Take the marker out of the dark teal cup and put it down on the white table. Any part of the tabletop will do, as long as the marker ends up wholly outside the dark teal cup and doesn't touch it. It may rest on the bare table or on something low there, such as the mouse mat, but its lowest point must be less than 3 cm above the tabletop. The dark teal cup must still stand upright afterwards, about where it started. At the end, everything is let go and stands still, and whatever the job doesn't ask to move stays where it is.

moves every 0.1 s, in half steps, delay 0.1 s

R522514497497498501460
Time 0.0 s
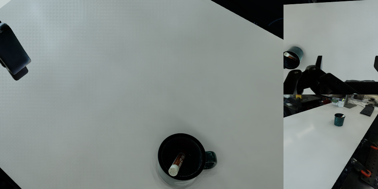C563 R455597312500600498427502568088e378516221

R544528494495496502460
R569544490494494506460
R589552488492490506461
R599554490491490507472
R600554492490490505482
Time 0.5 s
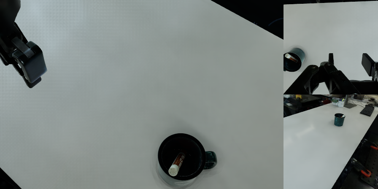C563 R461603310497600495425501567048e383515225

R601552495490490505492
R599552494490488505500
R599552494490488505500
R599554494490488505500
R599554494490488505500
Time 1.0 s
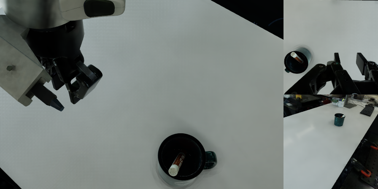C563 R476614308493599489422502563035e395512237

R599558494492488506500
R600558492492488506500
R598560492490490505500
R598560492490490505500
R596562493490488505500
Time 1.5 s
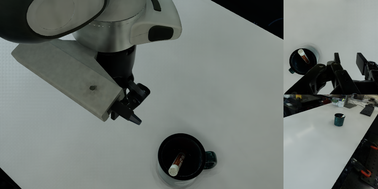C563 R490625305489598483419501559035e407513250

R596564493490488505500
R596566493490488505500
R596568493490488505500
R594568492490488505500
R593570494492488506500
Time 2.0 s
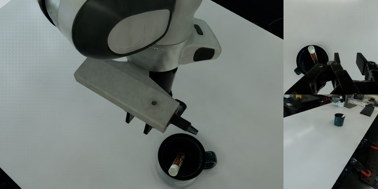C563 R504637303486596477416501554035e421519261

R591572493492488506500
R587570494492488506500
R569552496494490504500
R559546499495492502500
R553536499495492502500
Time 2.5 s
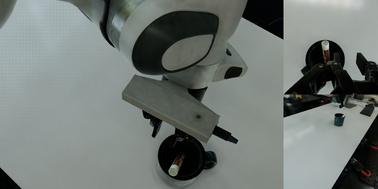C563 R515650302484594471413500550035e433527271

R547530499497494503500
R543526498497494503500
R537522496497494503500
R531518496497496503500
R527514495
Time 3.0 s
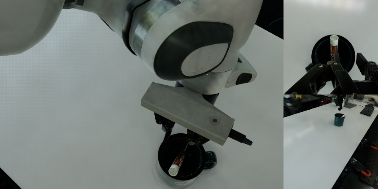C563 R521656302483593468412500548035e438533275

R525512496
R523512493497496503500
R523510495497494503500
R519506494
R516502495
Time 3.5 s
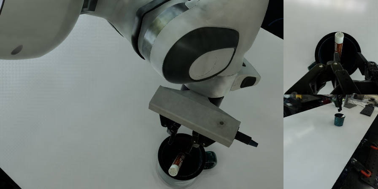C563 R523660302483593467412501547035e441535276

R513498494
R511494493
R509494493
R509492493
R508494494
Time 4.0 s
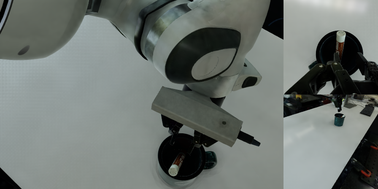C563 R524660302483593467411500546035e442536277

R506496496
hold
hold
hold
hold
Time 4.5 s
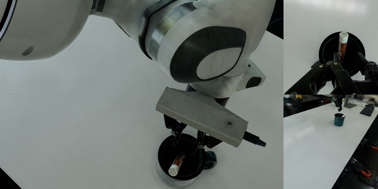C563 R525659301483592466411500545035e443537277

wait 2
R499522497
R499542491500502500500
R496558486
R495568484
R495566484
R493560485506502496500
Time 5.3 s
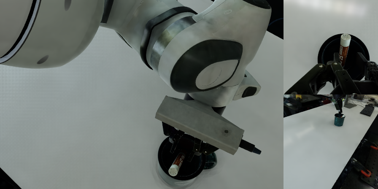C563 R525666299481592464411499545035e444539278

R494548487506502496500
R493540489506502496500
R494532494506502496500
R493530495506502496500
R494526498506502496500
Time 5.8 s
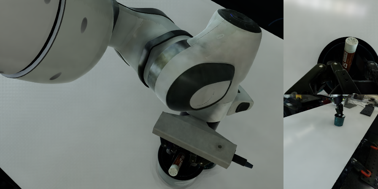C563 R524674296481592464411499546035e446542279

R494522498506502496500
R496516499506502496465
R497512501506502496465
R497508501506502496469
R497508503506502496479
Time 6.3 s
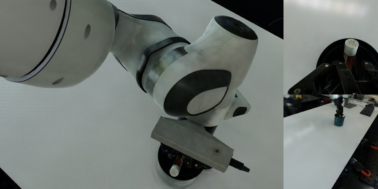C563 R523676295481592464411499545020e447542279

R497508503506502496481
R497508503506502496481
R497506503505502498481
R495506502
R495506502
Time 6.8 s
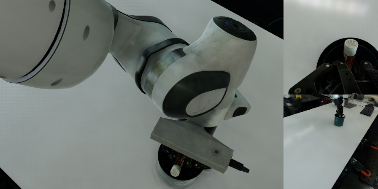C563 R524677295482592465411500545019e447542279

R495506502
R495506502
R494478500
R492452497
R491410495
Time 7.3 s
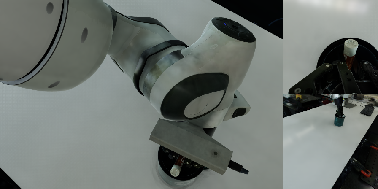C563 R524676295483593466411500545019e446541278

R489372490
R486342487
R481328481
R481370481
R481416481495496502490
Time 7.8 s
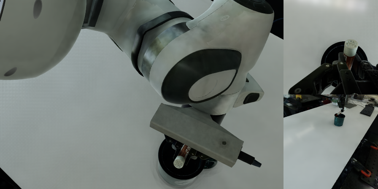C563 R524658295484594469412500547019e441533273

R483458481494496504490
R486482480492496506490
R489488483492496506490
R492484487492496504490
R497484490494498504490
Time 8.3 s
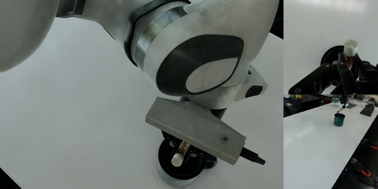C563 R522652294484594469412500547019e437529270

R499484496
R503486499
R504490501
R503494503
hold
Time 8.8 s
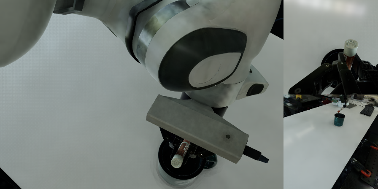C563 R522650293482593467411500546019e437529271

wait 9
R499504527506504494490
R498504554512508489490
R497508583518512485490
R494510602524514481490
R493510607524516479490
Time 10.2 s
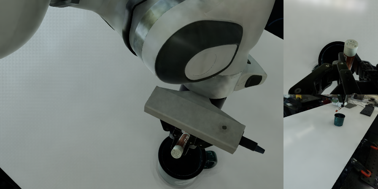C563 R522650299485594471412501547019e436529271

R491514607526518479490
R487516604526520479490
R487516599526520479490
R488522597526520479490
R488526597526520479490
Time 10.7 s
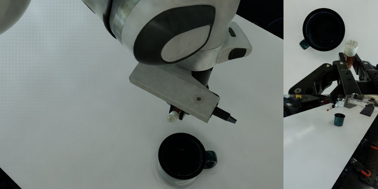C563 R522653318495599484416504554019e434529274

R488530595526520481490
R489540593527520482490
R491550592527520482490
R493556588526518481490
R495568581526518481490
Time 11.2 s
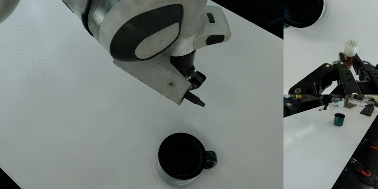C563 R521658336506600499421505561019e433531277

R495576576526520481490
R497580571527520482490
R497588558527520482490
R498590550527520484490
R499588540525518483490
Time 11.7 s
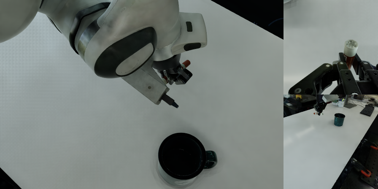C563 R520671348517598512427504568019e436537284

R500566530519516488490
R499558521518514489490
R500548517516514491490
R500542513516512491490
R499538510515512493490
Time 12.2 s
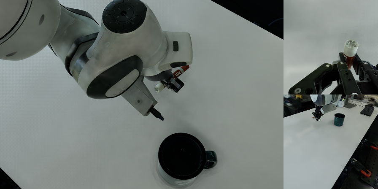C563 R520683353526595520431504572019e440544289

R497534508515512494490
R497528508512510496490
R498524506512510496490
R500520506512510496490
R500520506512510496490
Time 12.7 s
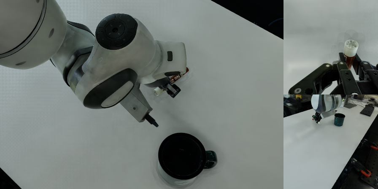C563 R520689353529593523433503574019e441549292

R499520504512510496490
R499516504510508497490
R499510502509508499490
R499504502509508499490
R501500504508506501490
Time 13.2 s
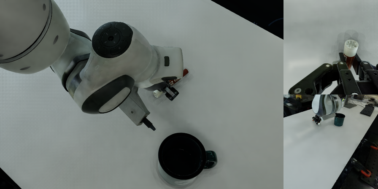C563 R520692354531592524434503575019e443551293

R499500504508506501490
R499500504506506500490
R499502502506506500490
hold
R496504499
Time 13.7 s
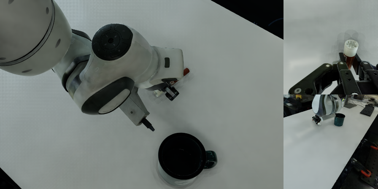C563 R520691354532591526436500577019e443551292

R497502497
hold
hold
hold
hold
R500498500498500499521
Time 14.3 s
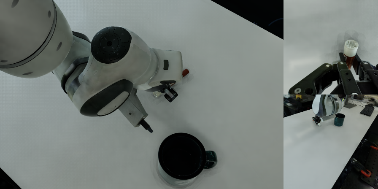C563 R520692354532591527436500577019e444552292

R500498500498500499521
R500498500498500499521
R500498500498500499512
hold
hold
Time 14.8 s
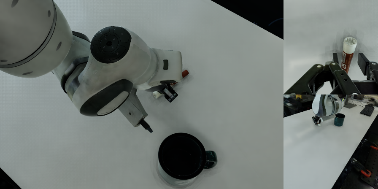C563 R520692354532591527436500577040e444552292

hold
hold
hold
hold
hold
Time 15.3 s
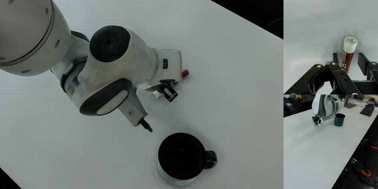C563 R520692354533591526436501577040e443552293

hold
R494478498500500500540
R493456495500500500540
R486424491499500502540
R478398484499500502535
R472382478499500504525
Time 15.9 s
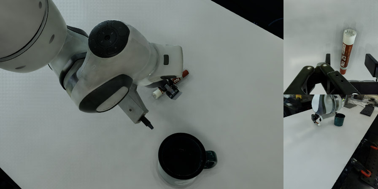C563 R521686355534590527437501577067e441548292

R467374474499500504515
R468408476499498504506
R474446478
R479482482
R484502484
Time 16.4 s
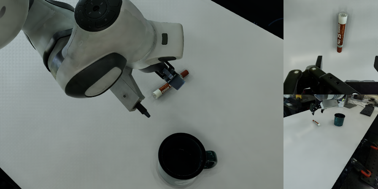C563 R518668353533590528437500577088e433536285

R489508490
R494504494
hold
hold
hold
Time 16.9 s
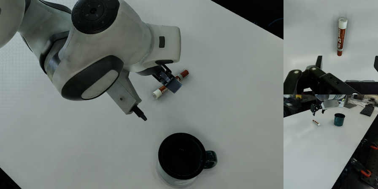C563 R517669352532591527437500577088e433535284

hold
hold
hold
hold
hold
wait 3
